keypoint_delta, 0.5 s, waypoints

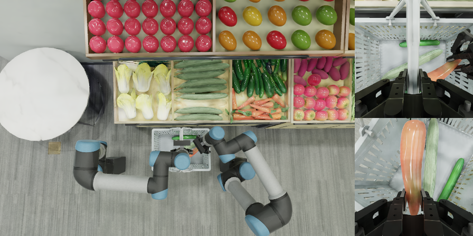R 142 1363 -4, -24 93 -28, -53 11 84, 22. L 22 1256 -17, 0 98 18, 100 0 1, 17. Camera 1651, 0 99 14, 100 0 0

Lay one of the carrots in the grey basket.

R459653453524502506554504473 L500500500482500500517500500
